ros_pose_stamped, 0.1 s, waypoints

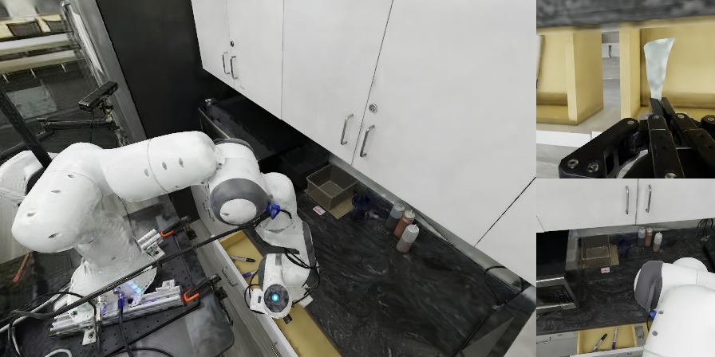R 390 -181 -9, 21 24 -95, 7 -97 -23, 5. Camera 144 -528 1036, 38 64 -67, 85 -52 -1
pose: {position: {x: 0.3898, y: -0.1812, z: -0.0090}, orientation: {x: -0.986, y: -0.024, z: -0.109, w: 0.120}}
gripper: {position: 0.0051}

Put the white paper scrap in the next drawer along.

pose: {position: {x: 0.3990, y: -0.1826, z: -0.0576}, orientation: {x: -0.986, y: -0.026, z: -0.116, w: 0.118}}
gripper: {position: 0.0000}
